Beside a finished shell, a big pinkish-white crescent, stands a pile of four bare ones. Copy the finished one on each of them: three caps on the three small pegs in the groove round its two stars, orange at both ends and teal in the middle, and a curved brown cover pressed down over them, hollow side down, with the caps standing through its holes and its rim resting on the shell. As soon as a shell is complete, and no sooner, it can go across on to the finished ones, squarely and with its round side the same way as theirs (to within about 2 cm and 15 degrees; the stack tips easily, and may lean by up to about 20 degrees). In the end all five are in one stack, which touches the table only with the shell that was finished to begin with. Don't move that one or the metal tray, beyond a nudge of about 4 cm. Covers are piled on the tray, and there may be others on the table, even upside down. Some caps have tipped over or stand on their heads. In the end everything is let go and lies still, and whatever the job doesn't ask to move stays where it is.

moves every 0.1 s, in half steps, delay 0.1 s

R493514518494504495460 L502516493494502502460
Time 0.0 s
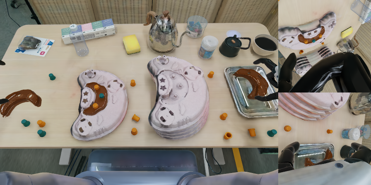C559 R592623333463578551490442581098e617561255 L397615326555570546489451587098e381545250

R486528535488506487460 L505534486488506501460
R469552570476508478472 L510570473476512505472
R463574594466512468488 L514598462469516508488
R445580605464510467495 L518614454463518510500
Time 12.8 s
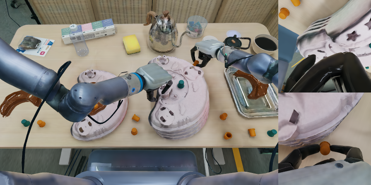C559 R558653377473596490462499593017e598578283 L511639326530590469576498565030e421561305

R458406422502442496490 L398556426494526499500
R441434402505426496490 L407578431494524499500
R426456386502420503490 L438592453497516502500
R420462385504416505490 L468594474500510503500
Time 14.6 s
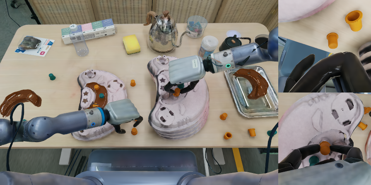C559 R531640332497598482400496496017e598577284 L487664308523588459587500550035e396582273

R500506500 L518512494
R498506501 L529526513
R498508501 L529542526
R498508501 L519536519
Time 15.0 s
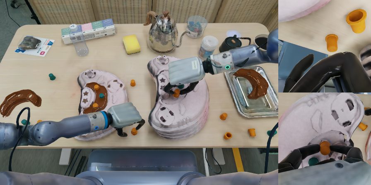C559 R530641332496598482400495496017e598578284 L491669308524588459586500550037e398586272

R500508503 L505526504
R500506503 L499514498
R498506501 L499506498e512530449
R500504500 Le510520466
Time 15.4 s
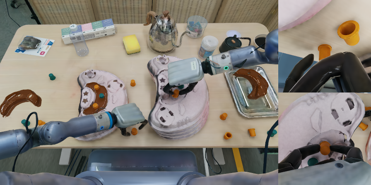C559 R530642332496598482400495496017e597578285 L493673310523588459587500550037e402594265

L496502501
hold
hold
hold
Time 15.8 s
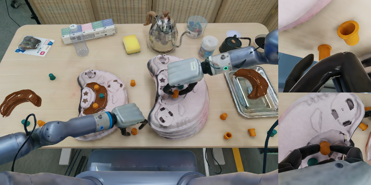C559 R530642332496598482400495496017e597578285 L493673310523588459587500550037e403596261

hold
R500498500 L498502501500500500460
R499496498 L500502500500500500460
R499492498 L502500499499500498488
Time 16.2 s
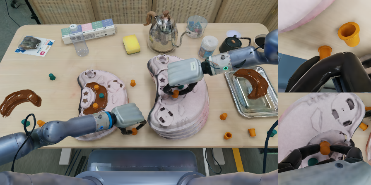C559 R530642332496598482400496496017e597578285 L492673310523588459587500550017e403596261

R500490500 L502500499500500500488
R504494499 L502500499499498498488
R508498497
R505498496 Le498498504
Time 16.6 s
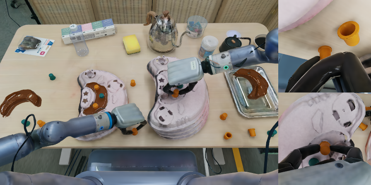C559 R530641332497598482400496496017e597578285 L492673310523589460587500550017e404597260

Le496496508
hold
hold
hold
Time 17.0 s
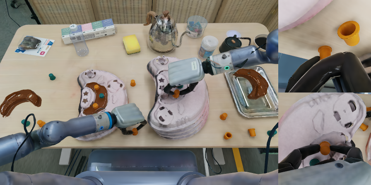C559 R530641332497598482400496496017e598578284 L492673310524588459587500550017e403596260

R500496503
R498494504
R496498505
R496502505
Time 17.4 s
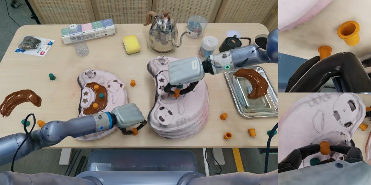C559 R530641332496598482400496496017e598577284 L492673310524588459587500550017e403596260

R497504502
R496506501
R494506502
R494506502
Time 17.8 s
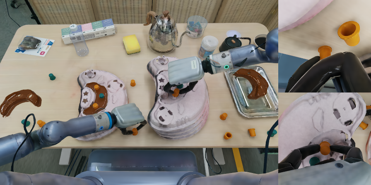C559 R530641333496598482400496497017e597578285 L492673310524588459587500550017e403596260

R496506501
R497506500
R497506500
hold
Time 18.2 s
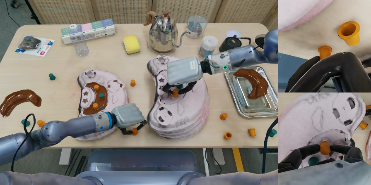C559 R530642333496598482400495496017e596578285 L492673310524588459587500550017e403596260

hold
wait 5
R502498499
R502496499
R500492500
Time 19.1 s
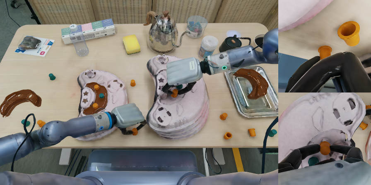C559 R529642333496598482400496496017e596578286 L492673310524588459587500550017e403596260

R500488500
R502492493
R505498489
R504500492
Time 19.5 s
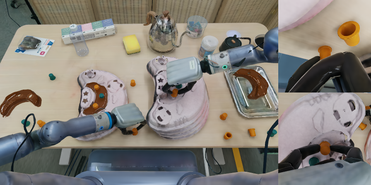C559 R529641332497598482400496496017e597578285 L492673310524588459587500550017e403596260

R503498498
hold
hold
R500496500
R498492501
